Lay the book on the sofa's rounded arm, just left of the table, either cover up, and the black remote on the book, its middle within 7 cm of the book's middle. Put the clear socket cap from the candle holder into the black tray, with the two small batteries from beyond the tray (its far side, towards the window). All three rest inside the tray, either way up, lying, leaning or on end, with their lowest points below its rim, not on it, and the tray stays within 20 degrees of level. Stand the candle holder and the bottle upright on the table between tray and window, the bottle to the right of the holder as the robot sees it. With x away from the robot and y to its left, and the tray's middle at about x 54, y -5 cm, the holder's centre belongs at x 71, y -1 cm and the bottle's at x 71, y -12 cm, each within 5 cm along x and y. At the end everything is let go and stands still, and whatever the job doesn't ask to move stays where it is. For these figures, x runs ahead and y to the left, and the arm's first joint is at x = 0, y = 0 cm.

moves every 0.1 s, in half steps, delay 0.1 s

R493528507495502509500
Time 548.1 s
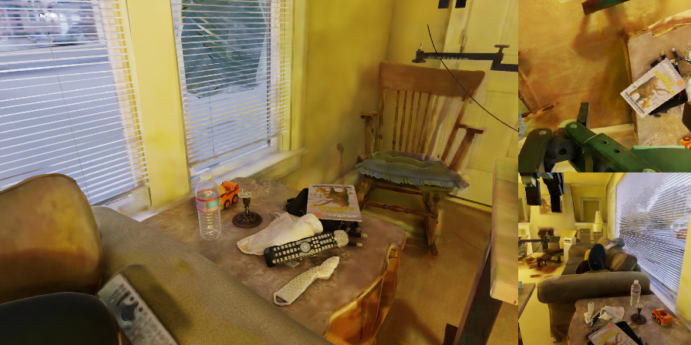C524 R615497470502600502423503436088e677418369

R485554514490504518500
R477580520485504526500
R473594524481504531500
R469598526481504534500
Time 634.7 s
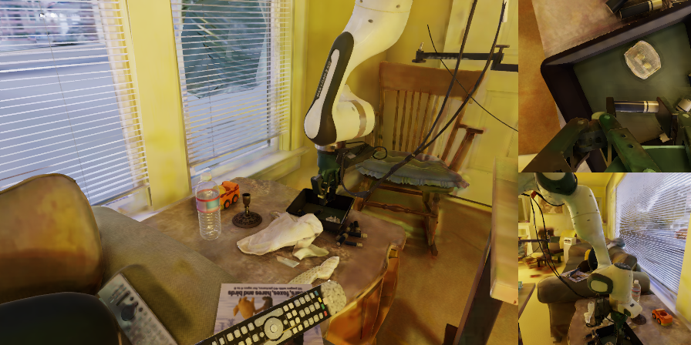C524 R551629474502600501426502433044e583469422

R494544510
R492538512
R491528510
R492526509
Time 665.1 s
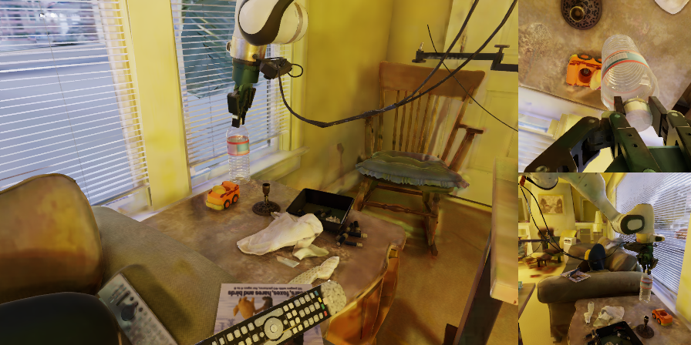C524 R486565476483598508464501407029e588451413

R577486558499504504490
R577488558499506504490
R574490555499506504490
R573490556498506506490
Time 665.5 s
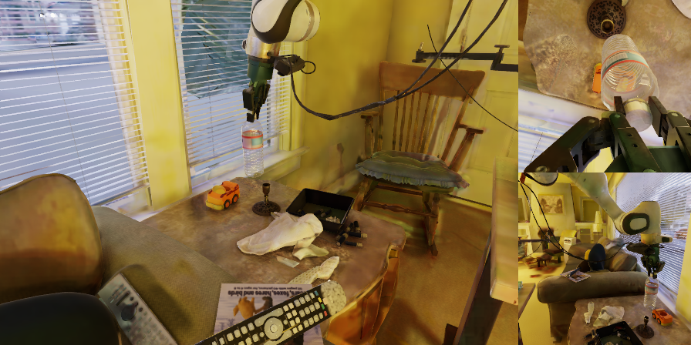C524 R496564488484598509459502409029e591449416

R573490556498506506490
R571488555498506506490
R572488558500508506490
R570490557500508506490
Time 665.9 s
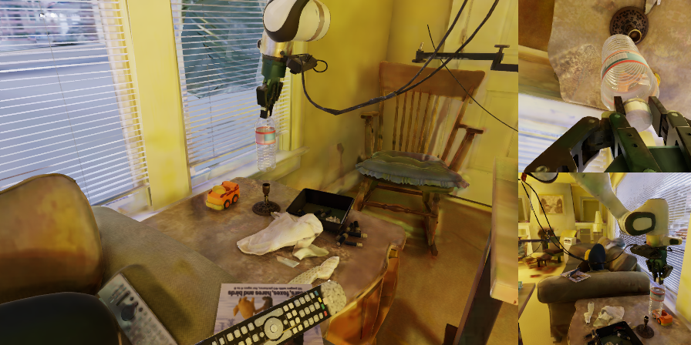C524 R507564500484598510454502411029e594447421

R567492554499508507490e532478521
R558518543499506507490e523492526
R550542534499504507490
R538560523498502506490
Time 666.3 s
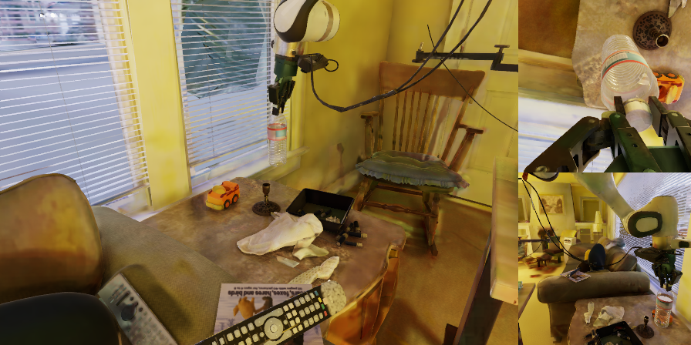C524 R515566508485598511449502414029e596448425

R520580507
R506594500500498506490
R496596496502496507490
R491590495502496507490
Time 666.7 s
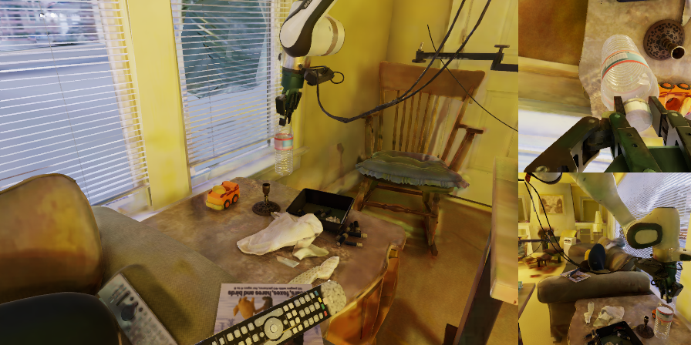C524 R519578509485598510448501414029e595452428

R490576499500496506490
R490558505500496506490
R489544509502496507490
R489534509502498507490
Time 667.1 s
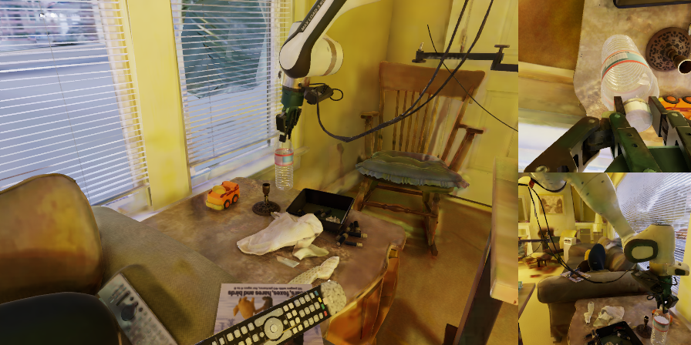C524 R519589508485598510449501414029e592458430

R491528508502498507490
R490522505502498507490
R490520505502498507490
R490520505500498506490
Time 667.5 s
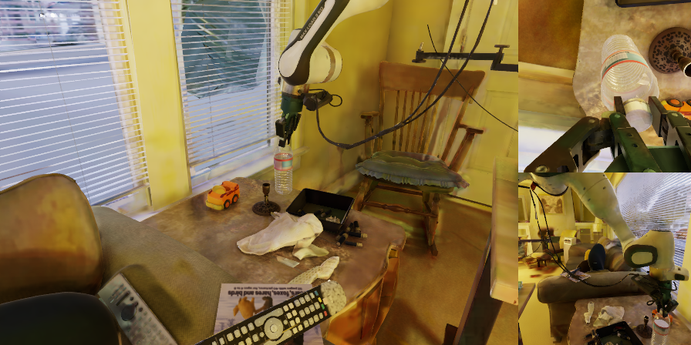C524 R519592508485598510449501414029e591461431

R493518505500496506490
R493518505500498506490
R493520505500498506490
R493514505502498507490
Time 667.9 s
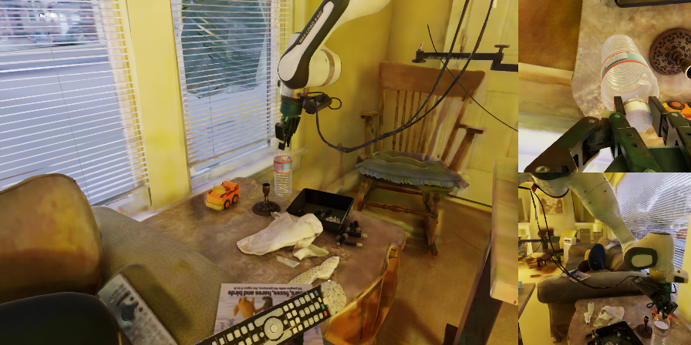C524 R519595508485598510449501414029e591463431

R493510505502498507490
R493506505502498507490
R496504504500496506490
R496502504500496506529
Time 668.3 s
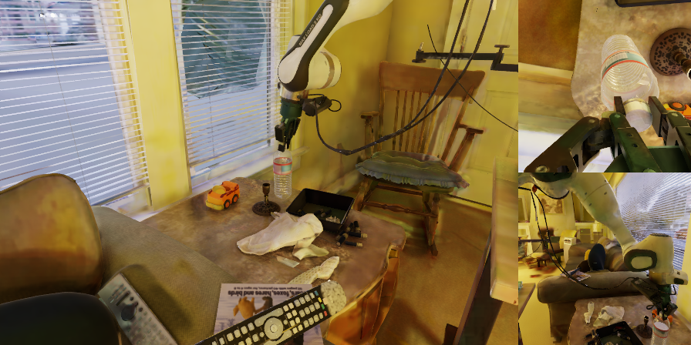C524 R518596509485598510449501414029e591463432

R496502504500496506529
R496502504500498506529
R500506500500498503521
R502508494500498500513
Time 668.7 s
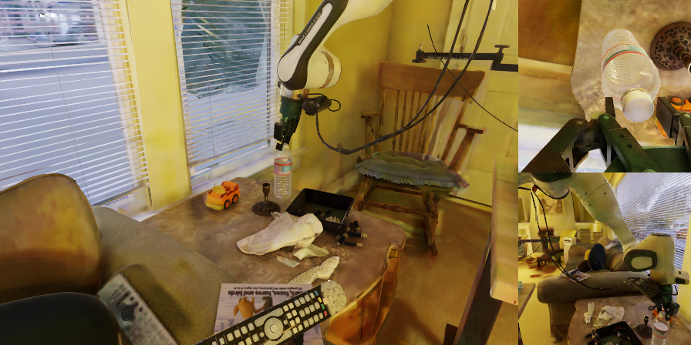C524 R517595510482598511450500414054e591463432

R505510494
R505508494
R504506496
R504504498
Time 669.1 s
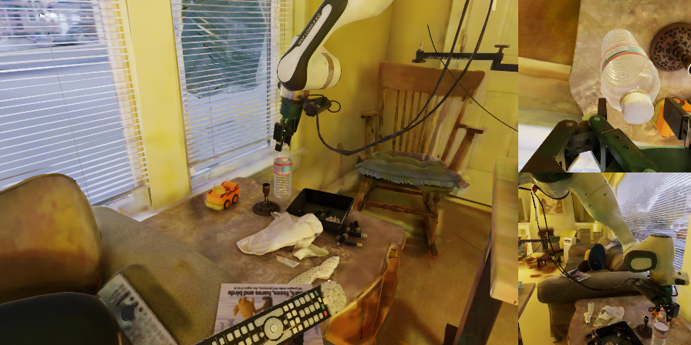C524 R517596509482598510450500413058e591464432

R503500497
hold
hold
hold
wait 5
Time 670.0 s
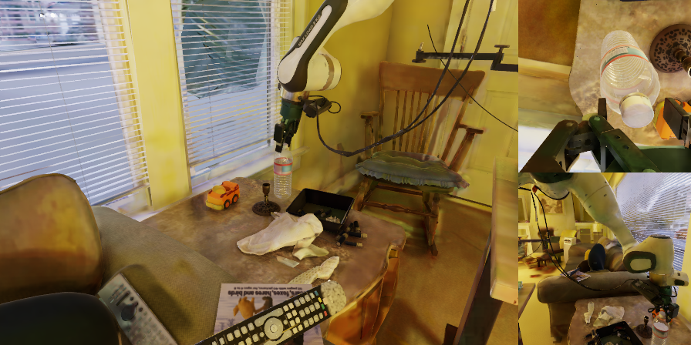C524 R517596509482598510450500413058e591464432

R503496500
R503496500
R504496501
R503496500
R503496500
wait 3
R505474497
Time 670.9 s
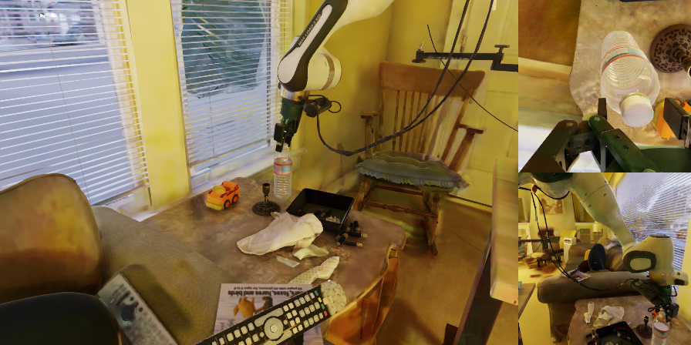C524 R518596509482598511450500413058e591463432

R510450495
R525412484
R539384473
R565376453
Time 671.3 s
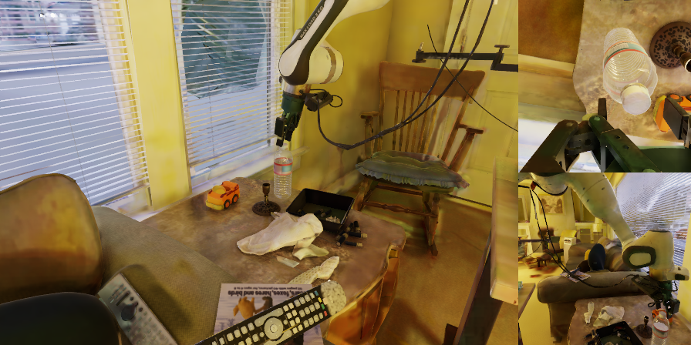C524 R519587509481597512450501413058e594456429

R585378437
R588398431494498498500
R584414432496498496500
R559446451496496496500
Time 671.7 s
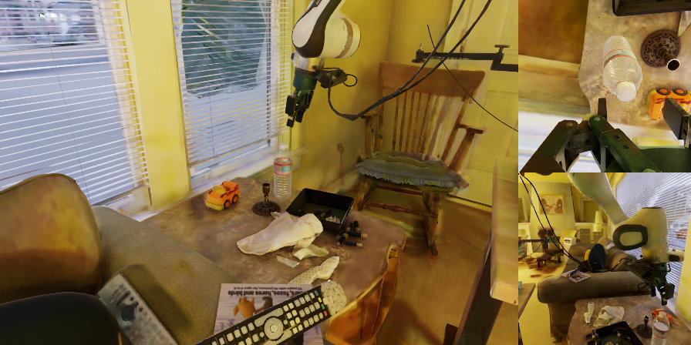C524 R530570502481597511448500415058e601441423

R536470468498494496500
R519490485498494496500
R508500497501494496500
R503502503501494496500
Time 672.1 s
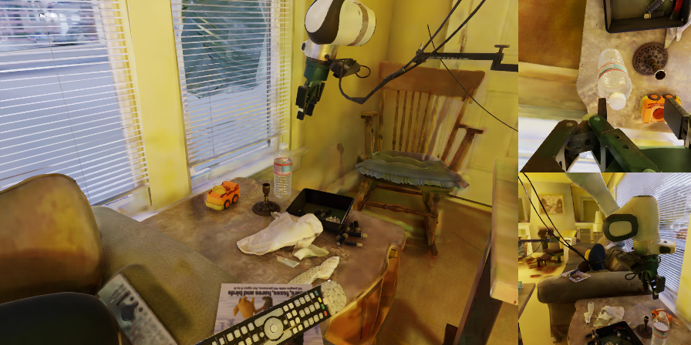C524 R534567498481598510447498415058e605435420

R499500504503494497500
R498498506501494499500
R498498506
R496498504
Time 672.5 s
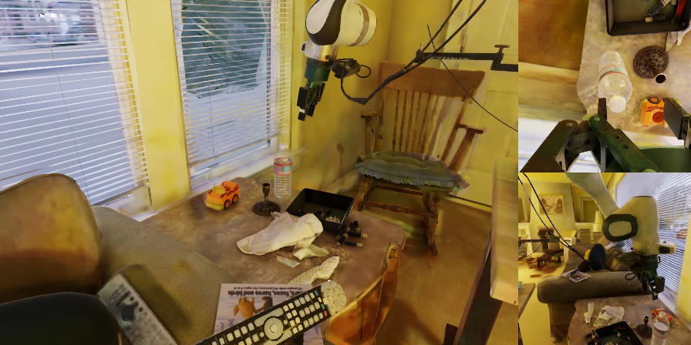C524 R534567498482598510450500414058e606435420

R496498504
R496498504
R496498504
R497500503
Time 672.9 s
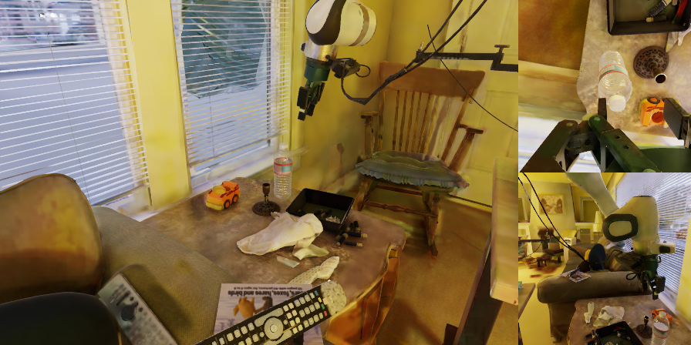C524 R534567499482598511450500413058e606435420

hold
hold
hold
hold
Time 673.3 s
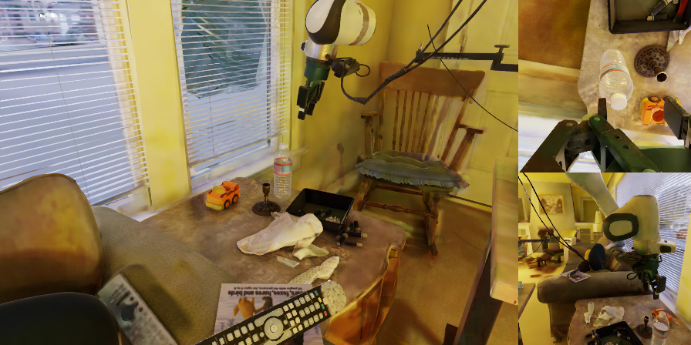C524 R534567499482598511450500413058e606435420

R499504499
R497504500
hold
hold
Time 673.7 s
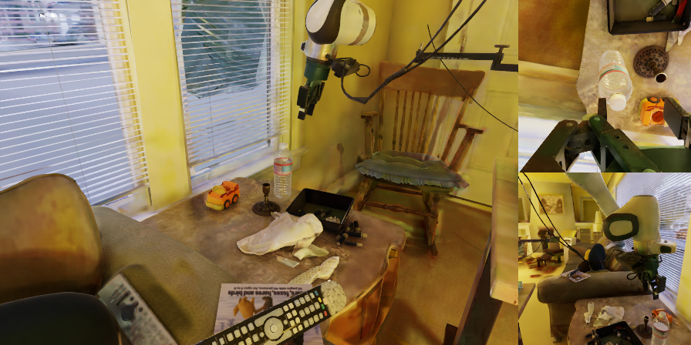C524 R534567499482598510450500413058e606435420

hold
hold
hold
hold
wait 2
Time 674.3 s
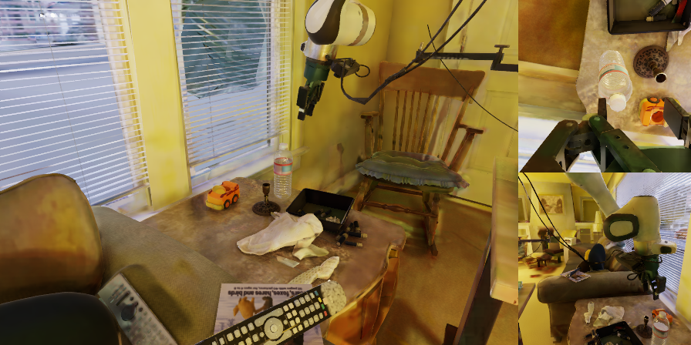C524 R533567499482598510450500413058e606435420

hold
hold
hold
hold
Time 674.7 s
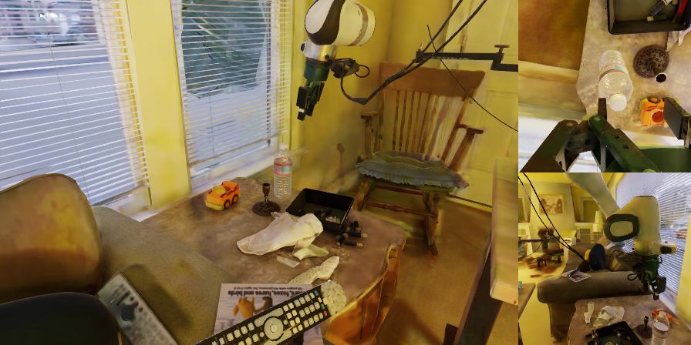C524 R533567499482598510450500413058e605435420

hold
hold
hold
hold
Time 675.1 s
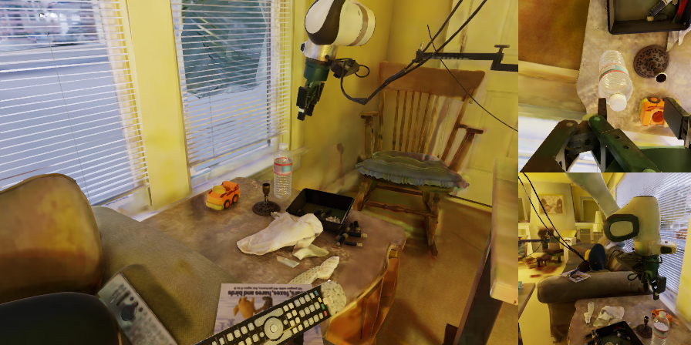C524 R533567499482598510450500413058e605435420

done
